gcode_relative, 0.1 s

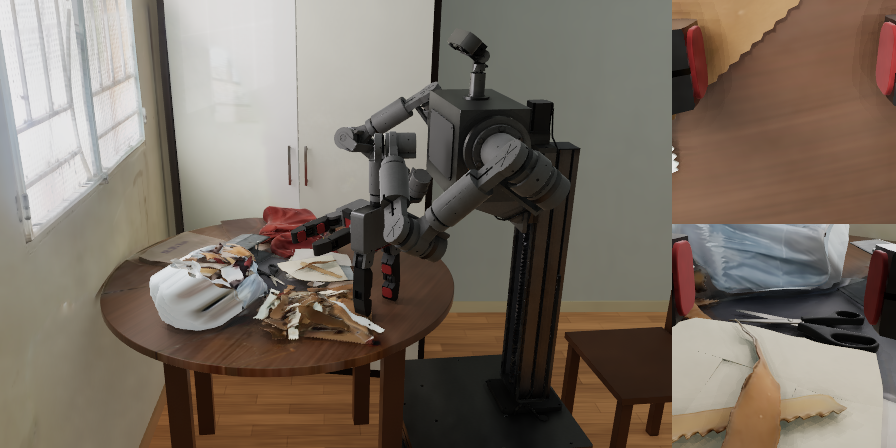R 450 -193 100, 86 48 -17, 49 -87 0, 106. L 271 74 18, -1 2 -100, -76 -65 0, 106. Camera 561 1777 880, -10 -93 -34, -99 10 0

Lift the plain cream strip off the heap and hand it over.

T1 G91 G1 X0.0 Y0.0 Z0.0 A0.0 B0.0 C0.0 S106.0
T2 G91 G1 X3.4 Y6.4 Z-1.5 A0.3 B0.1 C-0.9 S106.0
